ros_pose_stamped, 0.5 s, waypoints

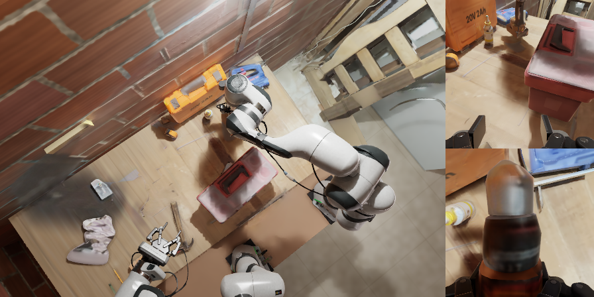R 622 -123 229, -5 -1 -100, -49 -87 3, 61. L 375 415 254, 28 -75 -60, -92 -39 6, 66. Camera 449 85 1373, 6 -5 -100, -61 -79 0
right_pose: {position: {x: 0.6224, y: -0.1228, z: 0.2290}, orientation: {x: 0.967, y: -0.252, z: -0.021, w: 0.011}}
right_gripper: {position: 0.0612}
left_pose: {position: {x: 0.3752, y: 0.4150, z: 0.2542}, orientation: {x: 0.755, y: -0.482, z: 0.356, w: 0.267}}
left_gripper: {position: 0.0657}

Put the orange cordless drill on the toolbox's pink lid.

right_pose: {position: {x: 0.5237, y: -0.0511, z: 0.4065}, orientation: {x: 0.912, y: -0.410, z: -0.003, w: 0.001}}
right_gripper: {position: 0.0208}
left_pose: {position: {x: 0.3749, y: 0.4150, z: 0.2544}, orientation: {x: 0.754, y: -0.483, z: 0.356, w: 0.268}}
